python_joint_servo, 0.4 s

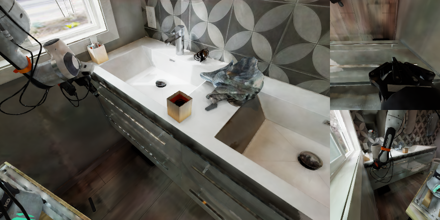R joints 22 31 -2 -125 -27 166 63, 557 214 -124, 22 -4 -98, 29 96 2, 0. Camera 118 -495 448, 61 36 -71, 46 -89 -6
arm.servo_j([0.379, 0.547, -0.031, -2.178, -0.468, 2.899, 1.106])
arm.gripper.move(0.000)

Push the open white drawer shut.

arm.servo_j([0.358, 0.558, -0.019, -2.162, -0.449, 2.869, 1.063])
